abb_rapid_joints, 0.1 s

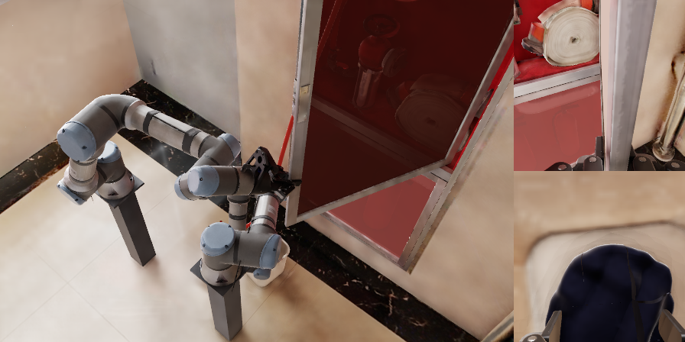R joints -58 -203 -97 35 95 -43, 331 -215 25, 4 12 -99, 97 -26 0, 86. L joints -172 -114 -63 -47 137 -35, 164 -464 1138, 79 -39 -47, -45 -89 -1, 19. Camera -538 -906 2253, 47 39 -79, 64 -77 0
T_ROB_R: MoveAbsJ [-57.8,-203.0,-96.8,35.0,94.5,-43.0], vmax, fine, tool0;
T_ROB_R: g_MoveTo 85.9;
T_ROB_L: MoveAbsJ [-172.3,-114.4,-62.7,-46.7,136.9,-35.1], vmax, fine, tool0;
T_ROB_L: g_MoveTo 19.3;

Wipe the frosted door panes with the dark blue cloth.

T_ROB_R: MoveAbsJ [-58.0,-201.9,-98.5,35.2,94.8,-43.2], vmax, fine, tool0;
T_ROB_R: g_MoveTo 46.2;
T_ROB_L: MoveAbsJ [-170.5,-110.3,-69.2,-41.5,133.7,-31.0], vmax, fine, tool0;
T_ROB_L: g_MoveTo 29.7;
